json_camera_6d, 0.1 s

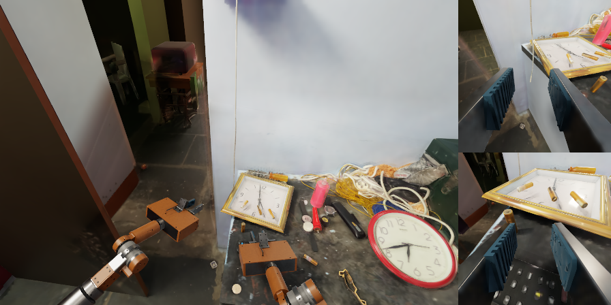R 103 298 782, -10 -20 97, 99 -5 9, 32. L -125 198 820, 56 -17 81, 80 36 -48, 33. Base. Camera 774, 0 -80 -60
{"right": {"position": [0.103, 0.298, 0.782], "rotation": [-0.032, -0.978, -0.206, 0.994, -0.052, 0.092], "gripper": 0.032}, "left": {"position": [-0.125, 0.198, 0.820], "rotation": [0.213, -0.916, -0.340, 0.801, 0.363, -0.476], "gripper": 0.033}, "base": [0.000, 0.000, 0.000]}

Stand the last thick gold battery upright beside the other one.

{"right": {"position": [0.156, 0.311, 0.760], "rotation": [-0.112, -0.979, -0.168, 0.965, -0.147, 0.216], "gripper": 0.032}, "left": {"position": [-0.125, 0.198, 0.820], "rotation": [0.212, -0.916, -0.341, 0.801, 0.363, -0.476], "gripper": 0.032}, "base": [0.000, 0.000, -0.001]}
